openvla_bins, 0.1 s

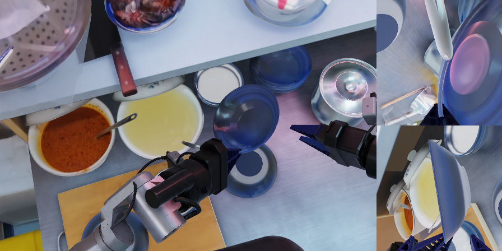R 234 16 851, -64 -30 70, 55 46 70, 51. L 115 61 933, 61 -31 73, -5 -93 -36, 3. Camera 1084, 0 -37 -93

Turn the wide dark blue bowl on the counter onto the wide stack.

128 130 132 124 136 128 123 129 128 130 133 116 134 0
